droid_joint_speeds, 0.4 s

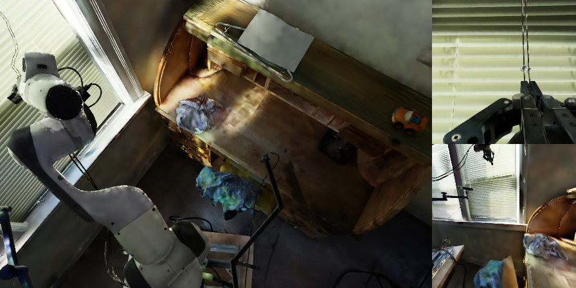R joints 55 -9 -11 -87 17 132 -22, 463 471 947, 42 73 -54, -87 49 0, 4. Camera 88 -115 1666, 32 3 -95, 10 -99 0

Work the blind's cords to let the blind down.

[-0.08, 0.09, -0.10, 0.02, 0.15, 0.03, -0.18, 1.00]
